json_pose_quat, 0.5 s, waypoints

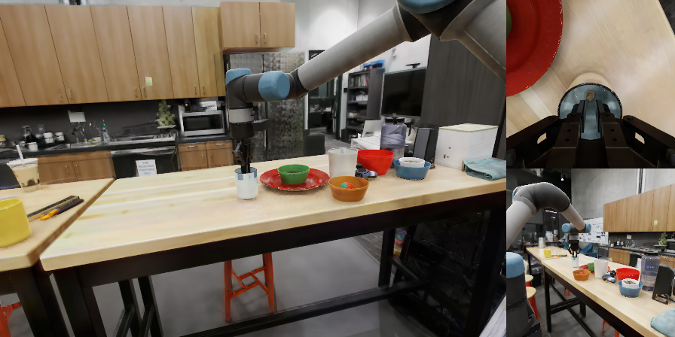R 659 383 96, -1 0 -100, -66 75 0, 13. Camera -30 708 327, 85 -44 -29, -47 -88 -6
{"arm": {"position": [0.659, 0.383, 0.096], "rotation": [0.006, 0.354, -0.935, 0.000], "gripper": 0.013}}

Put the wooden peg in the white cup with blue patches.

{"arm": {"position": [0.659, 0.384, 0.122], "rotation": [0.005, 0.354, -0.935, 0.000]}}
